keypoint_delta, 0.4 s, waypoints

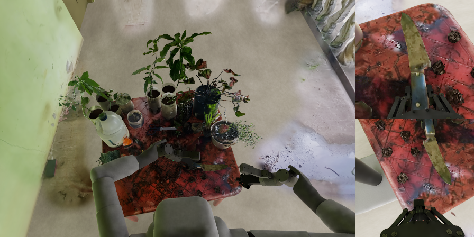R 300 1064 232, -59 79 16, 26 0 96, 0. L 92 1161 339, 70 71 -10, -14 -1 -99, 28. Camera 1228, -1 87 49, 100 1 0

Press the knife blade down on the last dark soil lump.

R540500512500499500500499500 L497522512503501530495500474
